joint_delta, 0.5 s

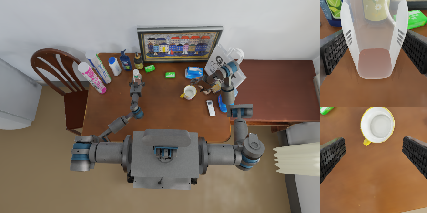R joints 152 -78 -107 -92 42 131 60, 464 -220 260, 21 16 -96, -42 -87 -24, 74. L joints -90 -87 141 -95 50 63 -66, 607 219 92, 84 5 -53, 5 -100 -2, 62. Camera -37 13 1406, 30 1 -95, 2 -100 -1

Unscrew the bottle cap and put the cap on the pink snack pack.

R496501500499501499498501 L490527542399456534591459
